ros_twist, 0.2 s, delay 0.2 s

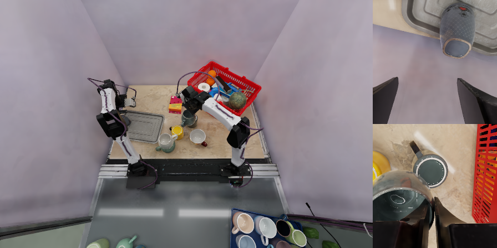R 351 -24 199, 44 20 -88, 69 -70 18, 8. L 410 512 152, 15 10 -98, -97 -15 -17, 86. Camera -164 18 969, 48 0 -88, -1 -100 0

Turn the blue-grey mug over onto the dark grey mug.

right_twist: {linear: {x: 0.004, y: -0.003, z: -0.005}, angular: {x: -0.04, y: -0.05, z: 0.02}}
right_gripper: {position: 0.000}
left_twist: {linear: {x: 0.004, y: -0.002, z: 0.003}, angular: {x: 0.00, y: -0.02, z: 0.00}}
left_gripper: {position: 0.087}
